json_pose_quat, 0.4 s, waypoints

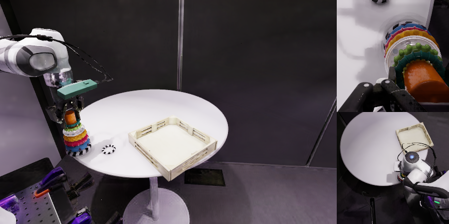R 313 229 148, -2 2 -100, -94 -34 1, 64. Camera 180 -485 528, 61 63 -48, 72 -69 0
{"arm": {"position": [0.313, 0.229, 0.148], "rotation": [0.000, -0.817, 0.576, 0.013], "gripper": 0.064}}

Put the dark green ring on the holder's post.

{"arm": {"position": [0.314, 0.227, 0.145], "rotation": [-0.001, -0.818, 0.576, -0.001], "gripper": 0.023}}
